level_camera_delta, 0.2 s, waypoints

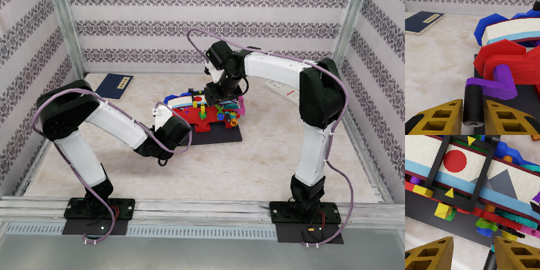R 50 651 856, -22 87 44, 89 0 45, 34. L -130 725 803, -11 36 93, 99 1 11, 16. Camera 820, 0 69 73, 100 0 0

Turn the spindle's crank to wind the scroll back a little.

R500500500500500500499 L497512498498502503495
